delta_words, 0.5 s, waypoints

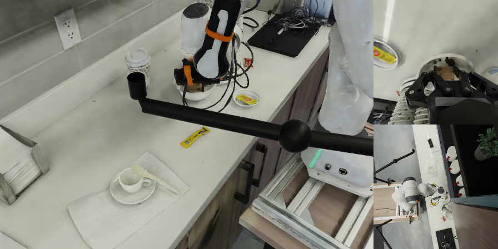R 16 700 952, 0 97 26, -100 0 0, 57. Camera 729, -1 68 74, 100 2 0

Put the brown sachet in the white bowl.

R right 1 up 4 near 1 tipaway 0 open 15
